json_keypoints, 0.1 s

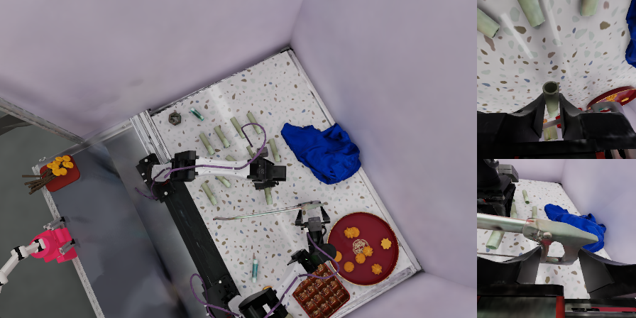R 465 -145 171, 45 89 -11, 88 -41 25, 72. L 374 13 96, 16 -7 -98, 91 -37 18, 25. Camera 219 -13 1434, 9 13 -99, 84 -54 0
{"right": {"points": [411.0, -251.5, 184.6, 424.6, -126.2, 159.8, 505.0, -163.9, 182.7]}, "left": {"points": [353.9, 22.0, 214.4, 394.3, 5.0, 100.4, 353.0, 22.0, 92.3]}}

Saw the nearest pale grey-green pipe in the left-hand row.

{"right": {"points": [410.6, -251.9, 186.7, 442.1, -135.0, 167.3, 486.4, -155.7, 179.9]}, "left": {"points": [334.5, 54.6, 207.6, 360.8, 44.2, 90.5, 342.3, 51.1, 87.4]}}
